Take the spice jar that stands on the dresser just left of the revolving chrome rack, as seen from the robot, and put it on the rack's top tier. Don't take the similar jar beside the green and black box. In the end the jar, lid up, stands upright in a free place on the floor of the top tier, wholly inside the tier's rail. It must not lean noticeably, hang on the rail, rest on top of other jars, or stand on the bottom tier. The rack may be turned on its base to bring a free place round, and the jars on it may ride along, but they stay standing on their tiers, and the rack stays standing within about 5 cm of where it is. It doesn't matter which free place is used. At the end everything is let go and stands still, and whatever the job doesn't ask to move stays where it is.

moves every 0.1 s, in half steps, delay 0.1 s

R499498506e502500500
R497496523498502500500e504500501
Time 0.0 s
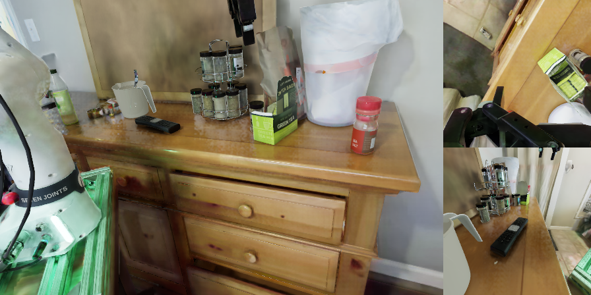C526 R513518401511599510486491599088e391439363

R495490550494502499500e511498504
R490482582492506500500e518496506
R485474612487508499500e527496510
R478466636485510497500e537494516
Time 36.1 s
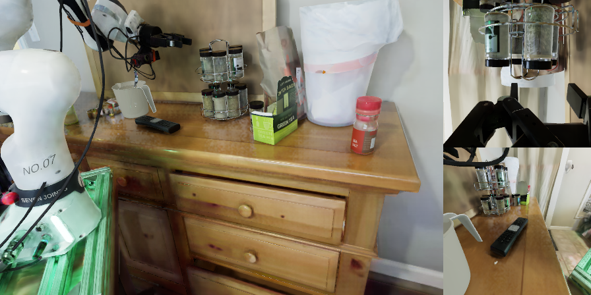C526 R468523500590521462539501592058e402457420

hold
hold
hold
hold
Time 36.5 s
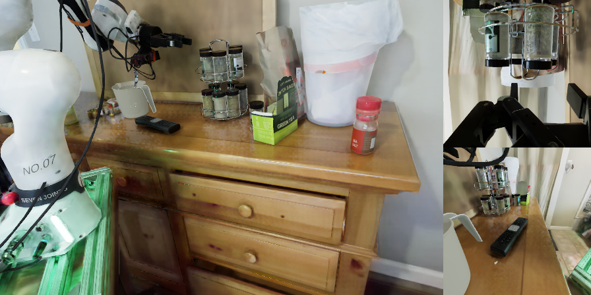C526 R468523500590521462539501592058e402457420

hold
hold
hold
hold
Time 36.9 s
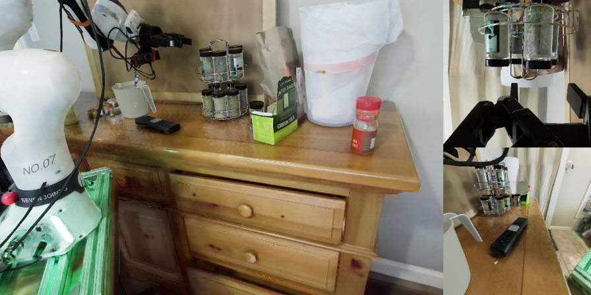C526 R468523500590521462539501592058e402457420

done
